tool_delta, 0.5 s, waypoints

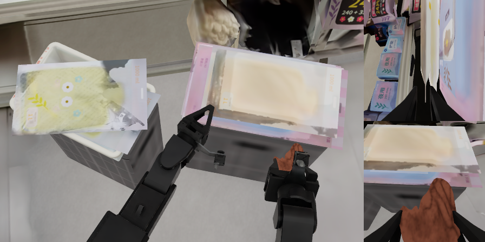R 238 974 277, 11 57 82, 99 0 -14, 55. L 68 1025 432, 58 -1 81, 1 100 1, 16. Camera 1542, 0 93 37, 100 0 0

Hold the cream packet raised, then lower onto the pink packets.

R500500500500500500494 L502502507499500500499
